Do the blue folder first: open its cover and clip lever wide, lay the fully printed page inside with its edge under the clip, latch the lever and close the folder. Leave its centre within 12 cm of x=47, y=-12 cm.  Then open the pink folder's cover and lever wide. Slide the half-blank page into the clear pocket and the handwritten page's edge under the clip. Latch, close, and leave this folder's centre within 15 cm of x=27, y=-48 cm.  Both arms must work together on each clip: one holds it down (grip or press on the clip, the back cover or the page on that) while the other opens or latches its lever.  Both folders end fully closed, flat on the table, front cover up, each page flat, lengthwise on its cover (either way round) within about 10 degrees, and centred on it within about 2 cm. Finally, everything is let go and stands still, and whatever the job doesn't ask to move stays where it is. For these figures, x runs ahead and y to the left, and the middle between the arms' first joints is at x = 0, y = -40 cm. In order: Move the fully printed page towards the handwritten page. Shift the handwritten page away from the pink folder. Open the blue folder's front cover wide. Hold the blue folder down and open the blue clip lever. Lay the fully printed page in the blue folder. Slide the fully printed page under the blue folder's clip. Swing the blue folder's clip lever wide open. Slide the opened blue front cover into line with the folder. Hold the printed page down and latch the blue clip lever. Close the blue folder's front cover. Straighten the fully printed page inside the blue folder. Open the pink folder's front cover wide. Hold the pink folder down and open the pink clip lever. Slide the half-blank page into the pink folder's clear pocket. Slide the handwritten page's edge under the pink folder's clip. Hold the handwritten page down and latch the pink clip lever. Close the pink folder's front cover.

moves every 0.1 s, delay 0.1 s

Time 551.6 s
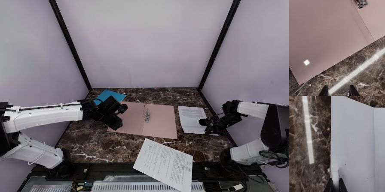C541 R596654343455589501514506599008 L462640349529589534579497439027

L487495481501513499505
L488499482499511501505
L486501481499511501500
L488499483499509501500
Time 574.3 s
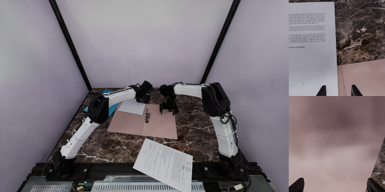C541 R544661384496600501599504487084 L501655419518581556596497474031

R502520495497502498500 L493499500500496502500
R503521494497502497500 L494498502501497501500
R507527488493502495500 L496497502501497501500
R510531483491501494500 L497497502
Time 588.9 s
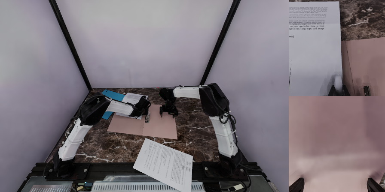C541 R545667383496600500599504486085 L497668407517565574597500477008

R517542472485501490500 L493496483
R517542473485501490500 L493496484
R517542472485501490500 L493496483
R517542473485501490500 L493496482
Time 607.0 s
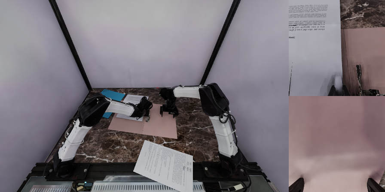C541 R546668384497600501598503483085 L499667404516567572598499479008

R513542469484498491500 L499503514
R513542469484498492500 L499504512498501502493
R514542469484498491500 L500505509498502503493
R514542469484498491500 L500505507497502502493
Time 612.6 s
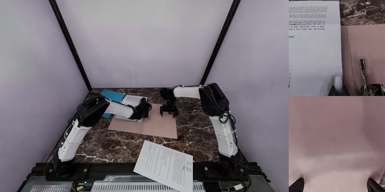C541 R546668384497600501598503483085 L497668401515566574598500480008

R514542470484498491500 L500498501
R514542470484498491500 L499499501
R514542469484498491500 L500499501
R514542469484498492500 L500499501
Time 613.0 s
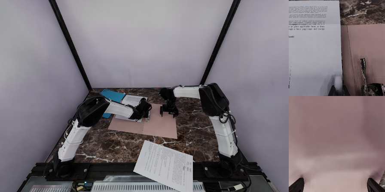C541 R546668384497600501598503483085 L496668401515566574598500480008

R514542469484498491500 L500499502
R514542469484498491500 L500499502
R513541469484498491500
R514542469484498491500 L500499501
R514542469484498491500 L500499501
R514542469484498491500
R513542469484498491500
R514542469484498491500 L500499499
R514542470484498491500 L499499495
R514542470484498491500 L499499495
R514542469484498491500 L499499493
R513542469484498491500 L501499491
R514542469484498491500 L502499491
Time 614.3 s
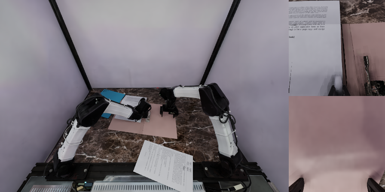C541 R546668384497600501598503483085 L495667400514566574598501480008

R514542469484498491500 L502499490501500499493
R514542470484498491500 L503499490
R514542469484498491500 L503499491
R514542469484498491500 L504499490
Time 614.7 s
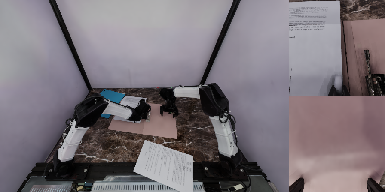C541 R546668384497600501598503483085 L494667398513566574598502481008

R514542469484498491500 L504499490
R514542469484498491500 L504499491501499498493
R514542470484498491500 L504499490
R514542469484498491500 L504499490
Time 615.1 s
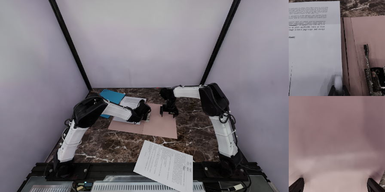C541 R546668384497600501598503483085 L494667396513566574598502481008

R514542469484498491500 L503499491
R513542469484498491500 L503498490
R514542469484498491500 L503498490
R514542470484498491500 L503498491
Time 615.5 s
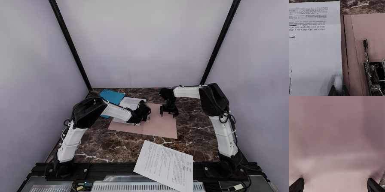C541 R546668384497600501598503483085 L493667394512566574598503482008

R514542470484498491500 L505498493
R514542469484498491500 L505498496
R514542469484498491500 L505498498
R514542469484498491500 L505498498
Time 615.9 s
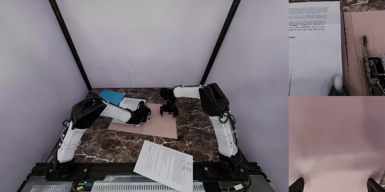C541 R546668384497600501598503483085 L493667392512566574598503482008

R514542469484498491500 L505498498
R514542469484498491500 L505498498
R514542469484498491500 L504499499
R514542469484498491500 L503499500
R514542469484498491500
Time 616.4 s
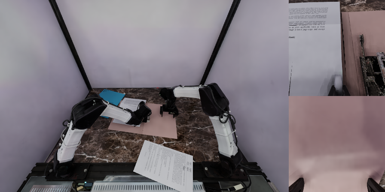C541 R546668384497600501598503483085 L494667391513565575598501481008

R514542469484498491500
R514542469484498491500
R514542469484498491500
R514542469484498491500
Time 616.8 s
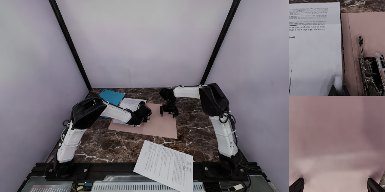C541 R546668384497600501598503483085 L494667392514565575598501482008

R514542470484498491500 L499500497498499500493
R514542469484498491500 L498500494497499500493
R514542469484498491500 L498500492496499501493
R513542469484498491500 L498500490495500501493
R514542469484498491500 L497501488494500502493
R514542470484498491500 L497501488494500502493
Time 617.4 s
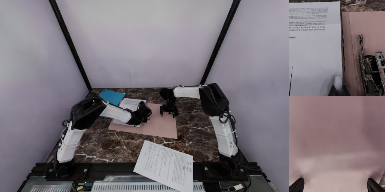C541 R546668384497600501598503483085 L494667390513566574599500483008

R514542470484498491500 L497501487494500502493
R514542469484498491500 L497502486493500502493
R513542469484498491500 L497504485493500502493
R514542469484498491500 L497504484492500502493
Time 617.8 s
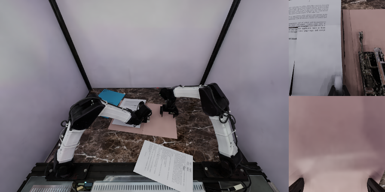C541 R546668384497600501598503483085 L493666388512568573599500484008

R514542469484498491500 L497505484491501502493
R514541470484498491500 L497504484491501502493
R514542469484498491500 L498504485491501502493
R514542469484498491500 L498503484491501502493
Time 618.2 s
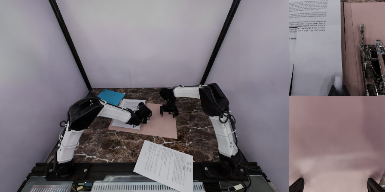C541 R546668384497600501598503483085 L493666386511571570599500485008

R514542469484498491500 L499503485492501502493
R514542469484498491500 L500501485492501501493
R514542469484498491500 L500500486492500501493
R514542469484498491500 L500500486492500501493
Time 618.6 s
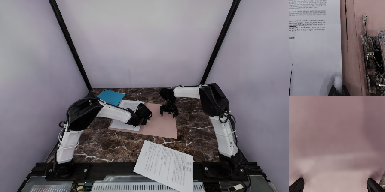C541 R546668384497600501598503483085 L492668383509574567599501485008

R514542469484498491500 L501499489493501501493
R514542469484498491500 L503499492494501500493
R514542469484498491500 L503498494495502500493
R514542469484498491500 L504498495496502500493
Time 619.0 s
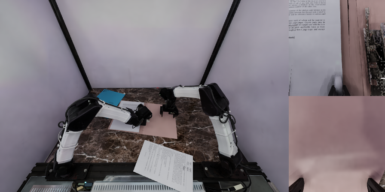C541 R546668384497600501598503483085 L491668381508576564599501486008

R514542469484498491500 L504498496496502500493
R514542469484498491500 L504498496496502500493
R514542469484498491500 L504498497497501500493
R514542469484498491500 L503499498
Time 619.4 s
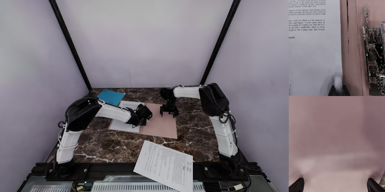C541 R546668384497600501598503483085 L491668380508577563599501485008

R514542469484498491500 L502499499
R514542469484498491500
R514542469484498491500
R514542469484498491500
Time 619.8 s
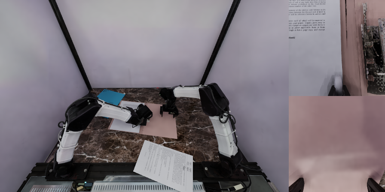C541 R546668384497600501598503483085 L491668379509579561599501485008

R514542469484498491500
R514542470484498491500
R514542469484498491500
R514542469484498491500
R514542469484498491500 L500499501501500500515
R514542469484498491500 L500499501501500500515
R514542469484498491500 L500499501500500500513
R513542469484498491500
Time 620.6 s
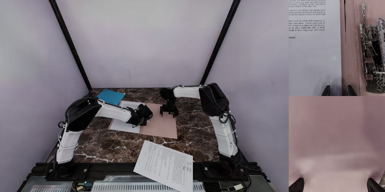C541 R546668384497600501598503483085 L492668379509579561599501485021

R514542469484498491500
R514542469484498491500
R514542470484498491500
R514542470484498491500
R514542469484498491500
R514541469484498491500
R513542469484498491500 L499491501
R514542469484498491500 L499482501
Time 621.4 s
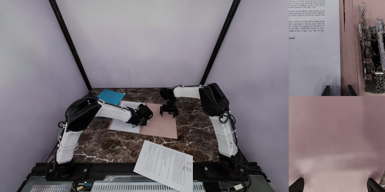C541 R546668384497600501598503483085 L492667379509579561599500485022

R510530477488499494500 L499470501
R507518485492499496500 L499462500
R502507493496500498500 L487462492499504501500
R498496499500500500500 L475467483496507503500
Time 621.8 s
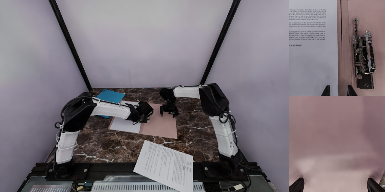C541 R546668384497600501598503483085 L493658380511578562599498485022

R498488499 L463479474494511506500
R498480499 L456491468492514509500
R499474498 L454503468491515510500
R498471495499497499500 L453509470491515511505
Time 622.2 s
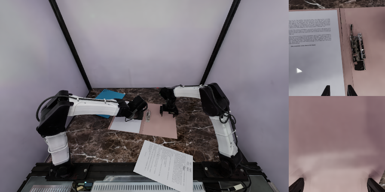C541 R545666385496600502598504483085 L487645374518578560597496476022

R498473491498494499500 L454509470491516510505
R498477486497492498500 L457507469492516509500
R496483483496487498500 L457505469492517508500
R493486480496484498500 L458505468493518507500
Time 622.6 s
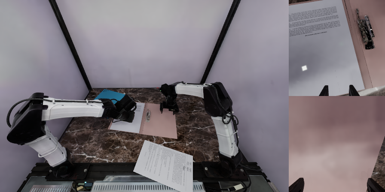C541 R545659385494600503599506485085 L475641366522581554594499465026

R490488478496481498500 L458507468492518508500
R487489476496479498494 L458508467493518507505
R488489476496478499494 L459508467493518507505
R489490476496479499500 L459510467493518507500
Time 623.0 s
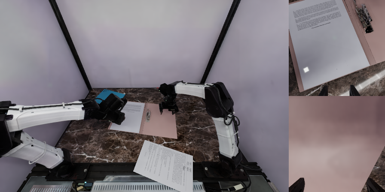C541 R542657382493600501600507500081 L464635358529582549588498452029

R490491476496479498500 L459509466493519507500
R491493475496478498500 L460510466493519507500
R491495473496478498500 L460512465492519508500
R490496471496476498495 L472517472492515508500
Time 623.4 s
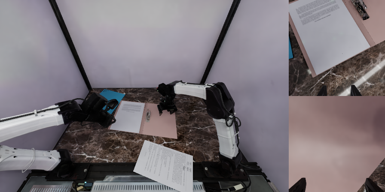C541 R538654379491600500598509518079 L452630351535582546581498441030

R490497468496474498495 L484522480492512508500
R488498467495471498495 L494527486492509507500
R488500466495470498500 L497527490492506507500
R488501466495469499500 L497525493493504506500
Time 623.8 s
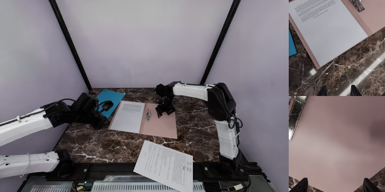C541 R534652374490599499591510540074 L448629346538582542575499434030

R489501465495469499500 L497523494493503505500
R488500466496469499495 L497518495495502504500
R487500467496469499495 L498511497497501502500
R487501466496469499494 L500503499
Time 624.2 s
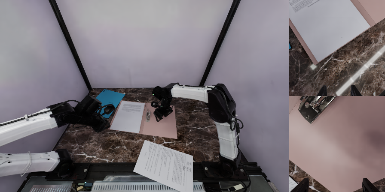C541 R529652368489599495577512563070 L447635345534587536574499432030

R489502466496469499500
R490502466496469499500
R489501466496469500500
R489500467496470500495
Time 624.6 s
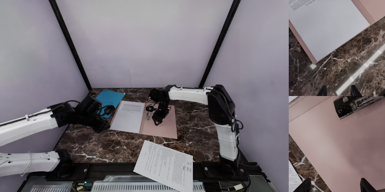C541 R524652361488599492557513581066 L447635344534587535573499432030

R489501466496470500495
R489501466496469500495
R489500466496469500500
R489500466496469500500
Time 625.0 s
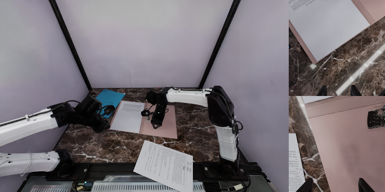C541 R519652355488599489533515593060 L447635344534587535573499432030

R489499466496469500500
R489498466497469501494
R488498467497469501495
R487497468497470501494
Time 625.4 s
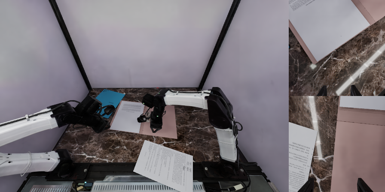C541 R514652349488598486506515599056 L447635344534587535573499432030

R487496469497470501500
R486496469497470502500
R486498469496469501500
R487501468496469501495
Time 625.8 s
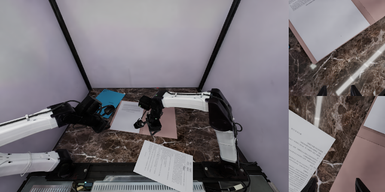C541 R509649342488598484479513597052 L447635344534587535573499432030

R487502468496469500495
R489507467495469499495
R490509466495469498500
R490510466495470498500
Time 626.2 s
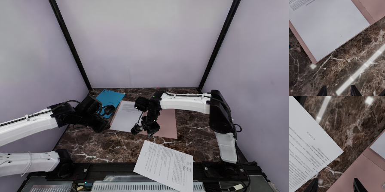C541 R503646336486597482453509588047 L447635344534587535573499432030

R490510466495470498500
R490510467495470499495
R490510467495469499495
R492510468495471498494
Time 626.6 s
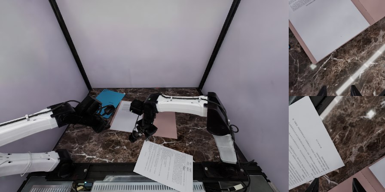C541 R497645330487597479431506572043 L447635344535587536573499432030

R493510470495474498500
R496511472495477497500
R501512477495483495500
R502512480495486495500
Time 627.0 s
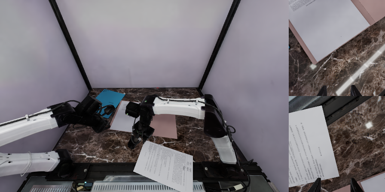C541 R493644325487596477418502557039 L447635344535587536573499432030

R502513481495487494500
R501512479495487495500
R500512478495487495500
R501513477495487495500
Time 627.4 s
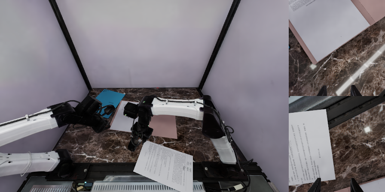C541 R491644322487596476412500547039 L447635344535587536573499432030

R502512480495489494500
R503513483495492493500
R505514485494494493500
R507514486494495492500
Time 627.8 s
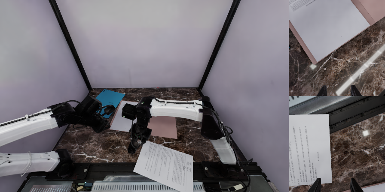C541 R490644320488596476408498540039 L447635344535587536573499432030

R507514486494496492500
R507514487495497492500
R507513488496498493500
R506508491497498495500
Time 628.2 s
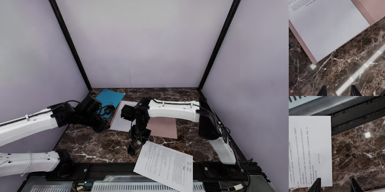C541 R490646319491596473407502538039 L447635344535587536573499432030

R504501495
R502500499
hold
R499500502
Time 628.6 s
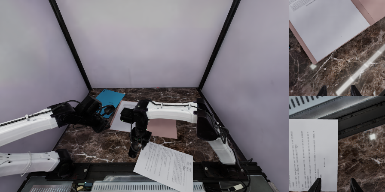C541 R491647317495595470407506536039 L447635344535587536573499432030

R499500502
R499500502
R499500502
R499500502
R499500502
R499500502
hold
R500515501
R500527501
R502537500
R502537501
R500527501
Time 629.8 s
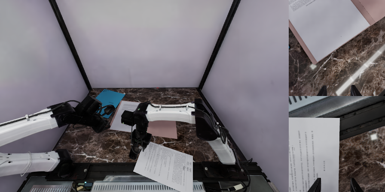C541 R492653316496595470407508536039 L447635344535587536573499432030

R499522501
R500519501
R501519500
R502519500
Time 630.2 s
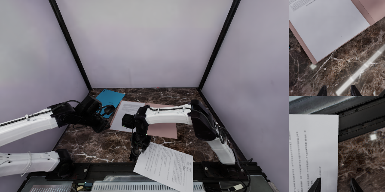C541 R491659316495595470407506536039 L447635344535587536573499432030

R503518500
R504517500
R504516499
R504516500
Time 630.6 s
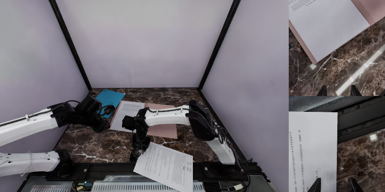C541 R491662317495595471407506535039 L447635344535587536573499432030

R504514500
R505511499
R505509499
R506507499
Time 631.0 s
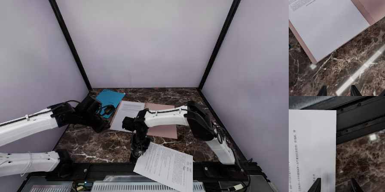C541 R491664317494595471407505535039 L447635344535587536573499432030

R506507499
R506507499
R505505499
R503502500
